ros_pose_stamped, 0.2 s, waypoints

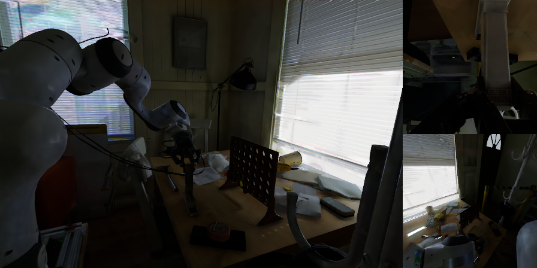R 455 293 129, -16 -82 -55, 98 -19 -1, 32. Camera 188 -392 430, 41 89 -21, 91 -42 2
pose: {position: {x: 0.4548, y: 0.2934, z: 0.1288}, orientation: {x: 0.678, y: 0.561, z: -0.369, w: 0.300}}
gripper: {position: 0.0323}

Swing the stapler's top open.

pose: {position: {x: 0.4573, y: 0.2935, z: 0.1278}, orientation: {x: 0.680, y: 0.560, z: -0.365, w: 0.301}}
gripper: {position: 0.0002}
